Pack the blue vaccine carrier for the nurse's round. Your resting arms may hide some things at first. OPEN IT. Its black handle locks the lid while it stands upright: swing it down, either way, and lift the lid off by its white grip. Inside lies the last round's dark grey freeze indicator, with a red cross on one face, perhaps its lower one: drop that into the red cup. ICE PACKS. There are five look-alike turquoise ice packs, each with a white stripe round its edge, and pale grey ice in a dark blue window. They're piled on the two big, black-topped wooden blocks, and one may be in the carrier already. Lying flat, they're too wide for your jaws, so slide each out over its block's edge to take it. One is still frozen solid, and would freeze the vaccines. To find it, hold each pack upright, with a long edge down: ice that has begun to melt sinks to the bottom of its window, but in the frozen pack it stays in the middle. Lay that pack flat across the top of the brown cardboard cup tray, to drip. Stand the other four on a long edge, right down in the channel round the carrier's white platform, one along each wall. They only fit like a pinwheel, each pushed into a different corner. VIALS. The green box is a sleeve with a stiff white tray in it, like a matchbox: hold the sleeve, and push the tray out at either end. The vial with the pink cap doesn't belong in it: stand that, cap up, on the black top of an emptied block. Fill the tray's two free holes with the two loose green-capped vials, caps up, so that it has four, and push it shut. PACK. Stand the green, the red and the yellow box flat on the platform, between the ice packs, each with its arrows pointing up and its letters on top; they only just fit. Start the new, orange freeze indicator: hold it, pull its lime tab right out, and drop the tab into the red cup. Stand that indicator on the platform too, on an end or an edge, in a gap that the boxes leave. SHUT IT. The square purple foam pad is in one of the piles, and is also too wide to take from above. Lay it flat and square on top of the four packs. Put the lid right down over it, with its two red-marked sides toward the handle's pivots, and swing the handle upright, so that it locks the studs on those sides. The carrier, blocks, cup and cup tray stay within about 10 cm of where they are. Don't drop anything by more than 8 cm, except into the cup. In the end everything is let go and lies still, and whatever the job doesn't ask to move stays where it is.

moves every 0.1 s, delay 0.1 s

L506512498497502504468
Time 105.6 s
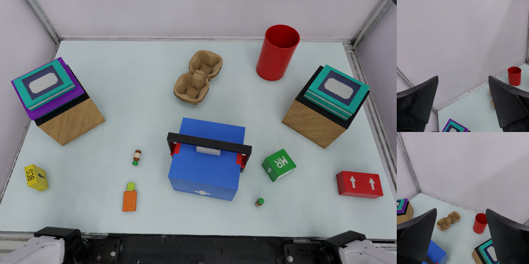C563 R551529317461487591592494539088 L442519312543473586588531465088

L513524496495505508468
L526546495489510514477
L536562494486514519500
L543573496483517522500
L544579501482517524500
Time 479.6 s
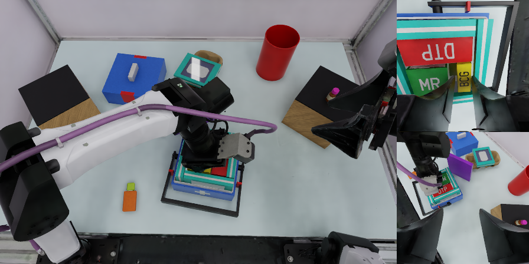C563 R554596304425537555559499581065 L502652299533592480481486403029

L499476499
L499479500
L498487499
L498491499
L499494500
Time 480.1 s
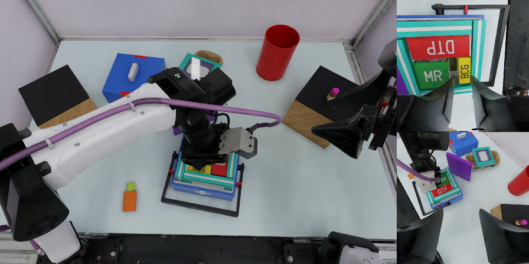C563 R554596304425537555559499581065 L502646299533592480482486403029

L499494500
L500494501
L500494501
L501494501
L501495501
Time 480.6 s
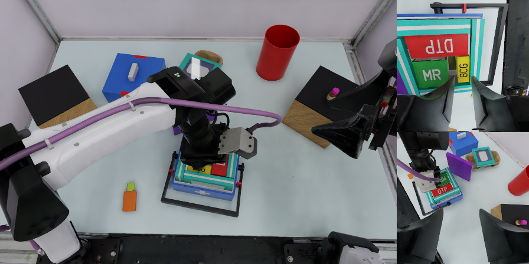C563 R554596304425537555559499581065 L502645299533592480482485403029

L500497501
hold
hold
hold
L491496499501490502525
L483493497502480505525
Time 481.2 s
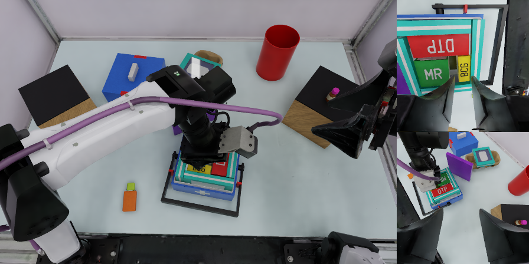C563 R554596304425537555559499581065 L502645299533592480482486403032

L465490490503463509519
L452488484505451512500
L444492481506442511500
L444498481508437509500
L445511483509435507500
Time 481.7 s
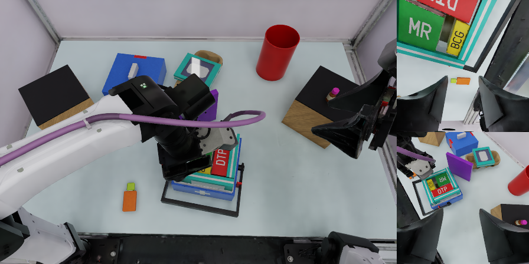C563 R554596304425537555559499581065 L484641292525597500535491407054

L448520486510434504500
L452528490512433500500
L455532493515434497500
L459537497516437494500
L462539501518440493500
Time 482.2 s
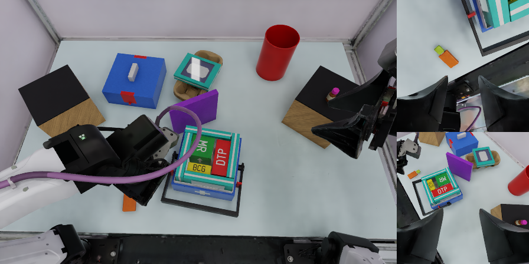C563 R554596304425537555559499581065 L464649284511597522586502449054

L470539503516450493500
L475537505515458493500
L483529505511472496500
L487522504508482499500
L494512505506490500500
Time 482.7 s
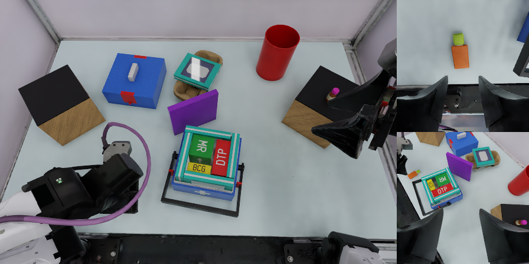C563 R554596304425537555559499581065 L452662280500592538600500501054

L496508506504494501500
L497506506504496501500
L497505505503498501500
L497505504503499502500
L497506504503499502500
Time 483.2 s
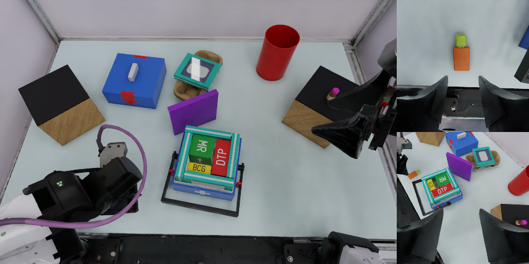C563 R554596304425537555559499581065 L452663280499592540600499505054

L497505503503499502500
L498503503
L499501502
hold
hold
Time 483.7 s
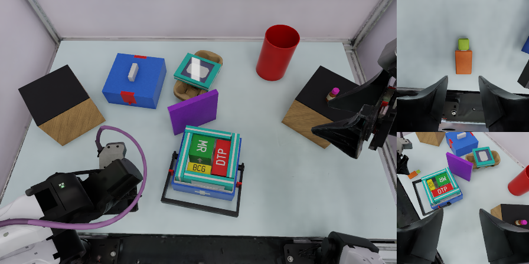C563 R554596304425537555559499581065 L451664282497591542600500506054

hold
hold
L503511501500501499500
L507521504501502497500
L506529503501502497500
L507530504
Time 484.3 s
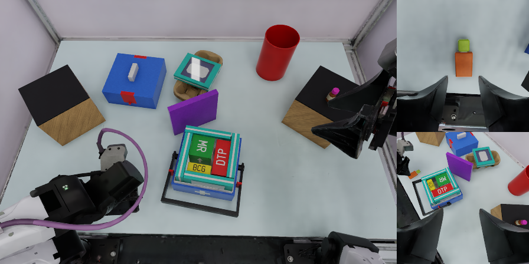C563 R554596304425537555559499581065 L450668281497590543600500506054

L506523502500501498500
L504518501499501499500
L504510501
L504505501
L504501501
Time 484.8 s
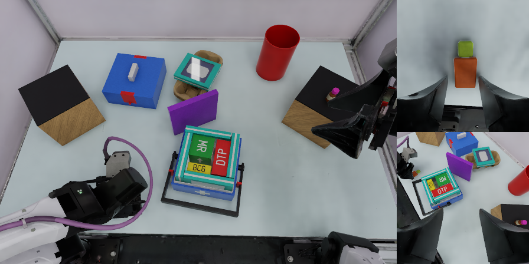C563 R554596304425537555559499581065 L450677281497591542600501506054

L503500500
L502501499
L501501499
L501501499
L501500498
L501500498
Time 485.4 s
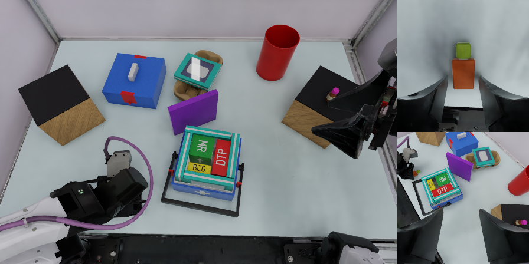C563 R554596304425537555559499581065 L451677282497590543600500506054

L501500498
hold
hold
hold
L500500500500500501460
